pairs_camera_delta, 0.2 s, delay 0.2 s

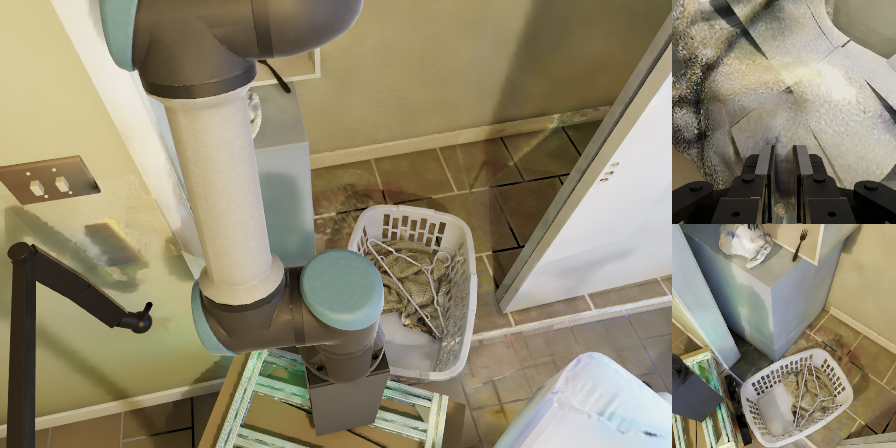R -264 -323 1067, -29 52 80, -37 71 -60, 10. Camera 1645, 0 -56 -83

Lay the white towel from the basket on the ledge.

position x=-6 y=-1 z=+29 rotation rx=+0.0 ry=-0.1 rz=+0.0 grip=-10
